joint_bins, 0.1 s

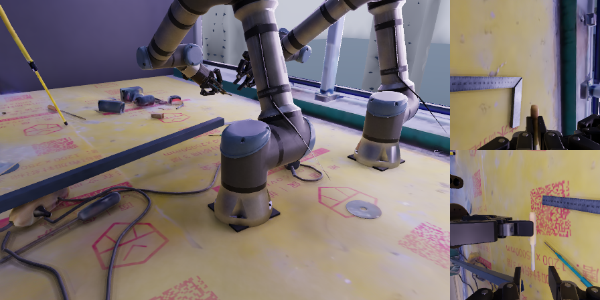R joints -76 -107 -111 -34 139 23, 547 -80 194, 1 78 -62, -1 -62 -78, 34. L joints -88 -113 -101 -61 38 6, 594 -28 165, -1 -79 -62, -1 -62 79, 9. Camera -581 729 477, 77 -51 -39, -55 -84 0

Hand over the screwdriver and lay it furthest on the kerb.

131 125 127 134 127 132 100 128 128 128 128 128 128 0
